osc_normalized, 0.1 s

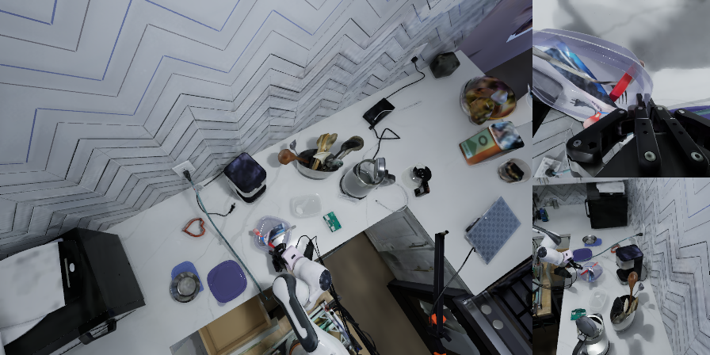R 438 -157 87, 56 24 -79, -66 71 -25, 6. Camera 426 -112 1348, 24 -18 -95, -60 -80 0

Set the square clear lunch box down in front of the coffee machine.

[0.001, 0.000, -0.027, 0.000, 0.000, 0.000, 0.99]
